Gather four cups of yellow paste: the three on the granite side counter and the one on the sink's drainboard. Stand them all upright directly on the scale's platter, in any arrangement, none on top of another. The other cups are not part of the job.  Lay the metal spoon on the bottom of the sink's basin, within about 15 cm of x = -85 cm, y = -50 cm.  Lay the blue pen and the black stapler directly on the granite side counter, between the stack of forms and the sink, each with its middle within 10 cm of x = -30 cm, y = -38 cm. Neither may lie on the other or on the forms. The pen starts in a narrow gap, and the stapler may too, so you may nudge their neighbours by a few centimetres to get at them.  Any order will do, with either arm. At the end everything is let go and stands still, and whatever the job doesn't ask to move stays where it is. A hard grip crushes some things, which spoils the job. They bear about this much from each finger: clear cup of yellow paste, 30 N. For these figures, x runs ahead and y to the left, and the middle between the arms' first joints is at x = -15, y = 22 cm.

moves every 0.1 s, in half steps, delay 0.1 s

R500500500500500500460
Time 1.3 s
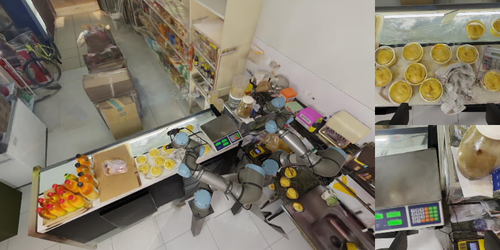C550 R639781510481589542592501539088 L472781435480588543591501542088

R500500500500500500460
R500500500500500500460
R500500500500500500460
R500500500500500500460
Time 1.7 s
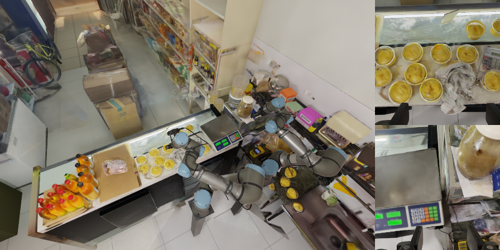C550 R639781510481589542592501539046 L472781435480588543591501542088

R500500500500500500470
R500500500500500500485
hold
hold
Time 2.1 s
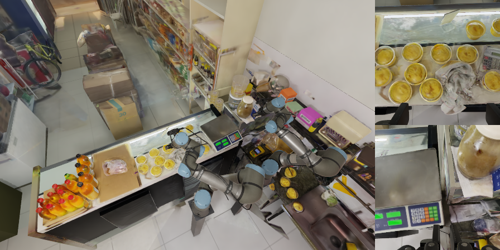C550 R639781510481589542592501539015 L472781435480588543591501542088

R502500501
R508504502501498498500
R515510506501498496500
R523518508502496494500
R530524510500494492500
R540532513501492490500
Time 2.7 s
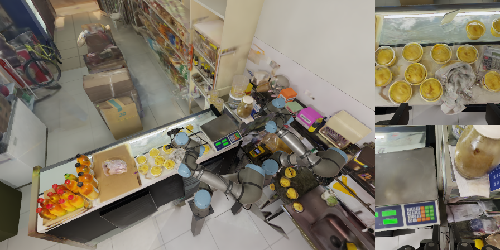C550 R642784511483589543591498541015 L472781435480588543591501542088

R546538512499490487500
R555542513501490488500
R563546513500488485500
R572552511500486485500
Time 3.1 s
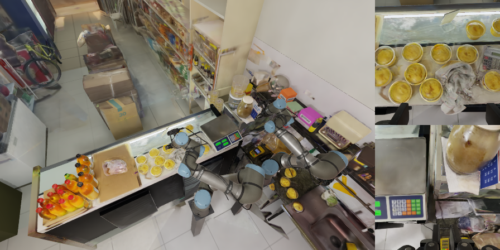C550 R652791513488590542588490547015 L472781435480588543591501542088

R577556508498484483500
R582560503498484483500
R587562499496484482500
R593566492496482482500
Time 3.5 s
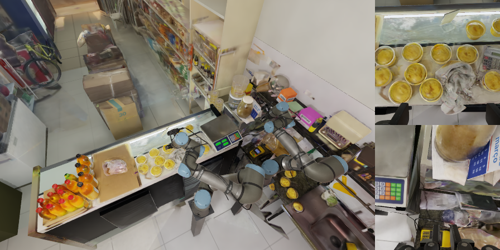C550 R667801514493591540581482555015 L472781435480588543591501542088

R597570485495480482500
R601572478494480484500
R601574471492480483500
R603574464492480483500
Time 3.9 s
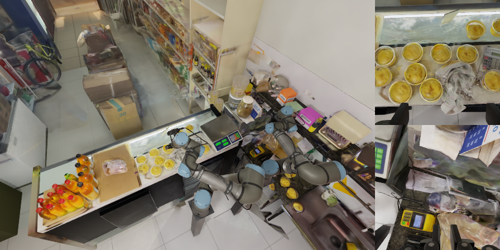C550 R685814511499593536571476566015 L472781435480588543591501542088

R601576455492478483500
R600576444492478485500
R596576437491478487500
R592576429490478489500
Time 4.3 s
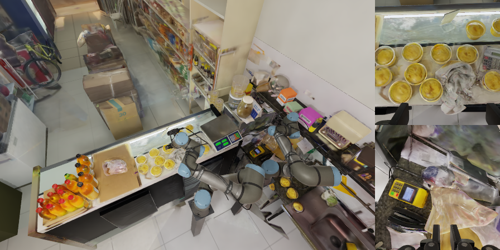C550 R704828501503595531559473576015 L472781435480588543591501542088

R587574424490476489500
R578574417490476491500
R571572412490476491500
R564572408489478493500
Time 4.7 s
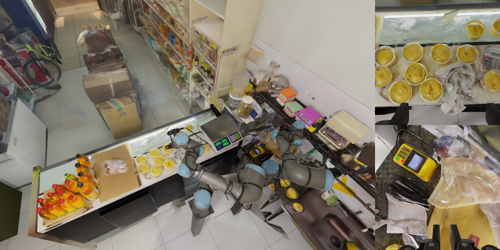C550 R719841486505596526545475586015 L472781435480588543591501542088

R557568405491478494500
R548566405491478494500
R538562405493478496500
R530558404493480496500
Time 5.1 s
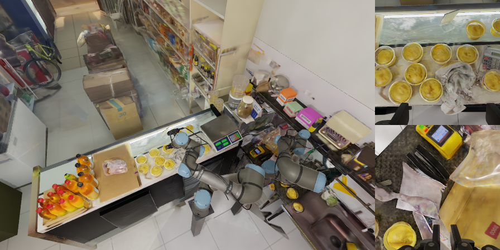C550 R728853469506598521531478592015 L472781435480588543591501542088

R523554407492480498500
R518552412492482498500
R510548418494482498500
R504546422496484499500
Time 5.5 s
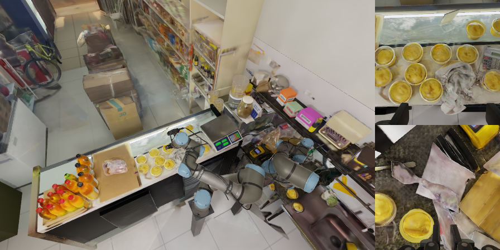C550 R731863452505598518520482596015 L472781435480588543591501542088

R499540427496484499500
R497536435496486499500
R495530443498488499500
R495526451498490499500
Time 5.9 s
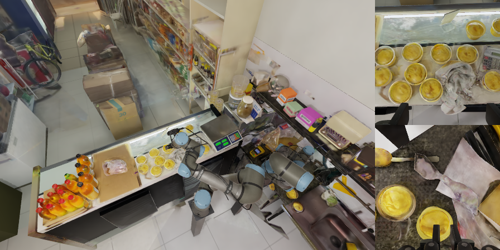C550 R731870440504599516510484598015 L472781435480588543591501542088

R493522459498490501500
R492518467498492501500
R496514476
R497508487
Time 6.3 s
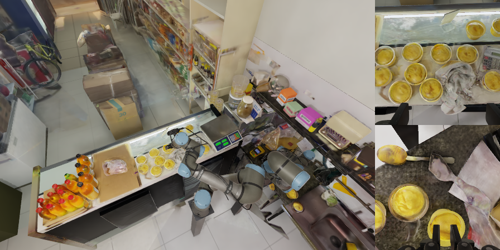C550 R730873433503599515506485599015 L472781435480588543591501542088

R497504495
hold
hold
hold
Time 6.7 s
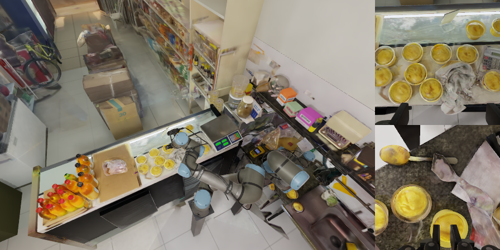C550 R730873433503599515506485599015 L472781435480588543591501542088

hold
R502502499
R507504489501498502500
R514510479503498505500
R523514467504498507500
R528522456506498510500
R534528443508498510500
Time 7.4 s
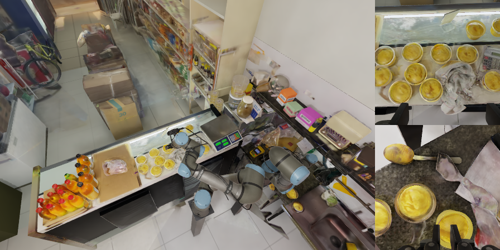C550 R733876427498599517505483598015 L472781435480588543591501542088

R537538431512498509500
R538546419516500509500
R535554408519500507500
R528560398522502504500
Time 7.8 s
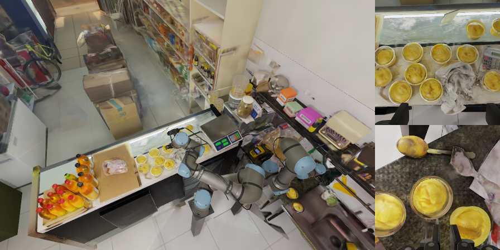C550 R739884413492596526506474596015 L472781435480588543591501542088

R521566392523502498500
R511572391524504494500
R502572393523504492500
R492570400521506491500
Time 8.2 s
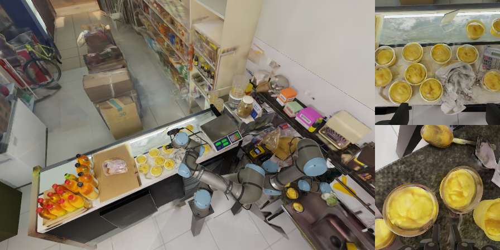C550 R742897394495591540507460591015 L472781435480588543591501542088

R485564409518506488500
R482556427513506489500
R484542444511504490500
R490526466506502493500
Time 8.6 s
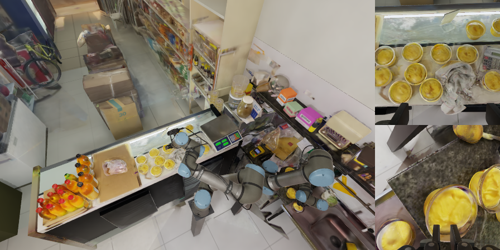C550 R739907380502587549507451587015 L472781435480588543591501542088

R496512484
R501504496
hold
hold
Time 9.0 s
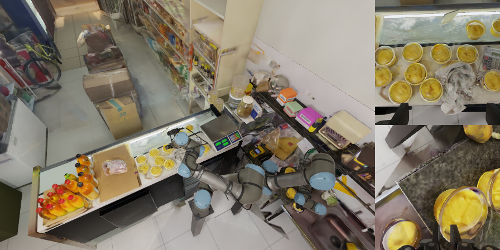C550 R738908378504587550506450586016 L472781435480588543591501542088

hold
R500504500
R500506500
R501514504
R500518508
R501522511
R500522508
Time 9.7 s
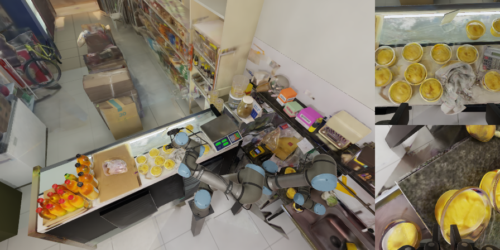C550 R738911379504587550506450586016 L472781435480588543591501542088

R500522508
R500522508
R501520511
R501520511
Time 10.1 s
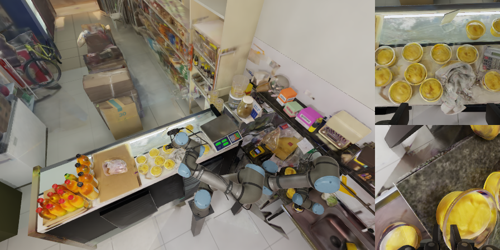C550 R738915380504587550506450586016 L472781435480588543591501542088

R499520512
R499520510
R499516510
R500512506
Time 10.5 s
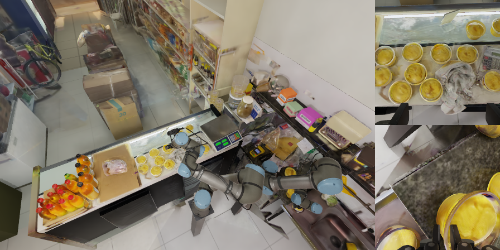C550 R739919382504587550506450586016 L472781435480588543591501542088

R501506504
R499504502
R501502502500500500491
R499502502500500500491
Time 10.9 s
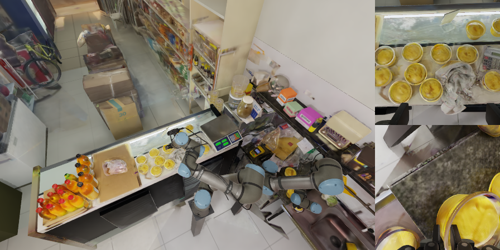C550 R739919383504587550506450586015 L472781435480588543591501542088

R499500502500500500492
hold
R500496500
R500494500
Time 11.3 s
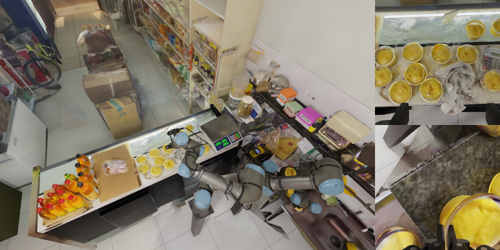C550 R739919383504587550506450586007 L472781435480588543591501542088

R500486500
R500482500
R500474500
R500472500
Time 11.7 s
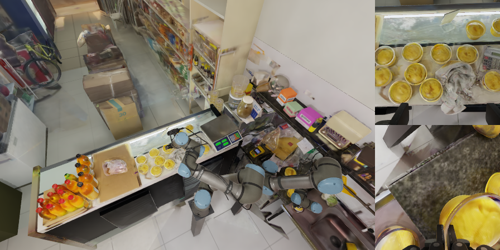C550 R738917383504587550506450586007 L472781435480588543591501542088

R502468499
R502468499
R502478499
R500490500
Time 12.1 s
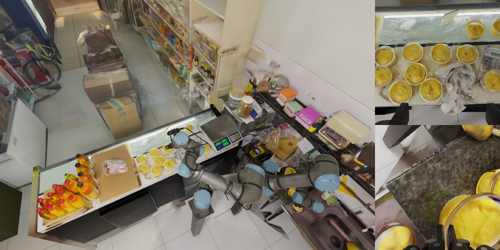C550 R739911383504587550506450586007 L472781435480588543591501542088

hold
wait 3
R505492505
R517468523500498500500
R530436551498494499500
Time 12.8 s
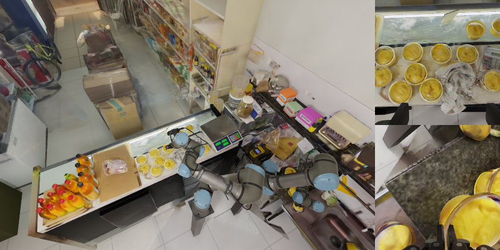C550 R739910384504587550506450586007 L472781435480588543591501542088

R536404580498490499500
R532384604499488498500
R519370621501488498500
R501368633501486498500
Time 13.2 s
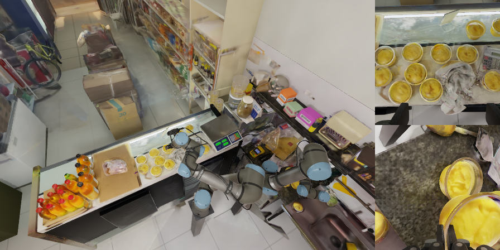C550 R745890401501587549500451587007 L472781435480588543591501542088

R482372636501486498500
R466384627501486496500
R453400614503488497500
R450420592504488499500
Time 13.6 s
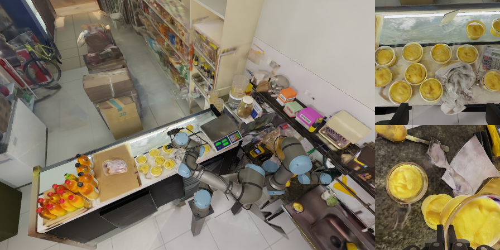C550 R740868424499587550491450586007 L472781435480588543591501542088

R455444567504492501500
R471466540
R485486517
R495496505
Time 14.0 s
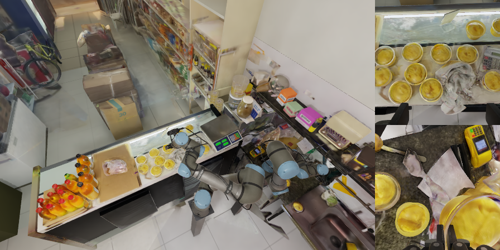C550 R734860434497586551488449585007 L472781435480588543591501542088

hold
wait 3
R501500504500498500500
R500498515498496499500
R500496529498494501500
